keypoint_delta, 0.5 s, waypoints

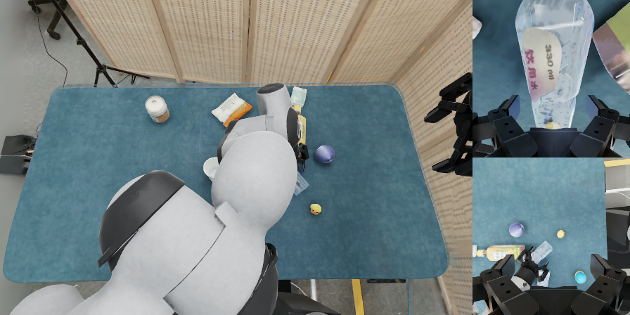R 342 391 183, -1 100 0, -13 0 -99, 85. L 191 802 253, 31 85 -43, 81 0 59, 75. Camera 843, 1 93 37, 100 -1 0

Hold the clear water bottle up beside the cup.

R500500500 L505514492498499499505500504
